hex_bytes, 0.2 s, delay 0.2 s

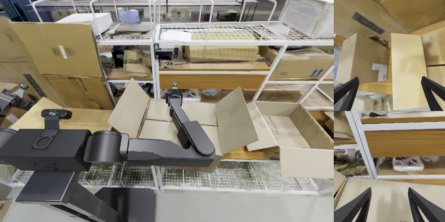R 41 601 748, 0 38 92, 100 3 -2, 57. L -900 577 672, -42 60 68, 78 63 -7, 99. Camera 1014, -1 71 70, 100 1 0

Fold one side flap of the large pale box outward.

7A48BA79B91A8054B36D5800800800800800800000
